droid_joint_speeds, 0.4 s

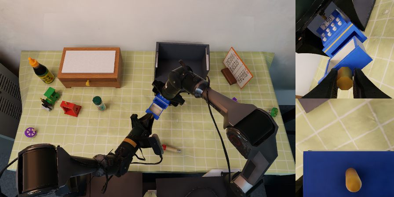R joints 33 110 -81 6 54 65, 326 -35 101, 7 20 -98, -53 -82 -20, 64. L joints -77 92 -23 -56 -53 77, 226 24 137, 82 -44 -36, -52 -32 -79, 14. Camera -13 19 861, 40 2 -91, 2 -100 -1

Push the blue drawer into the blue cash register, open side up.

[0.00, 0.00, 0.00, 0.00, 0.00, 0.00, 0.76, 0.00, 0.00, -0.01, -0.01, 0.01, 0.01, 1.00]
